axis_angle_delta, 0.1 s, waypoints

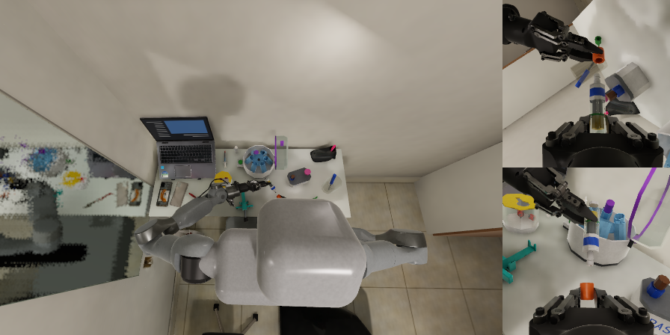R 308 -91 100, 70 43 -57, 62 -75 20, 21. L 375 -25 164, 27 -94 -20, 49 32 -81, 24. Camera 29 41 1296, 36 2 -93, 2 -100 -2

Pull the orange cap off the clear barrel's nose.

right position: 0.4 -2.6 -0.9; rotation: -0.50 0.41 0.76 13.1; gripper: 0.0
left position: -0.1 0.0 0.0; rotation: -0.18 -0.61 0.77 0.1; gripper: 0.0
